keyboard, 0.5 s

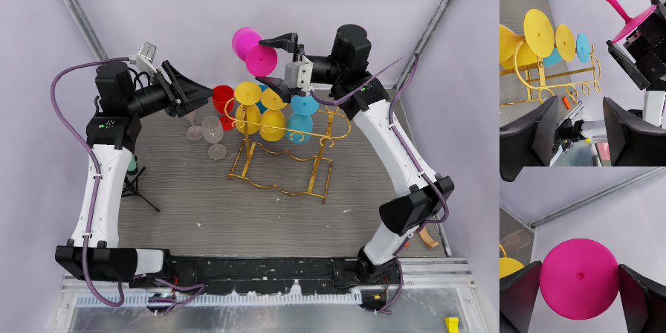R 18 483 550, -99 0 12, 6 -88 46, 75. L -119 528 494, 78 17 61, 40 -88 -26, 45. Camera 965, -2 87 50, 100 2 0

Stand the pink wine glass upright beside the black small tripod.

R> a30 r6 s16 i8 q5 j1 x41 L> d5 r30 w25 k9 e4 l10
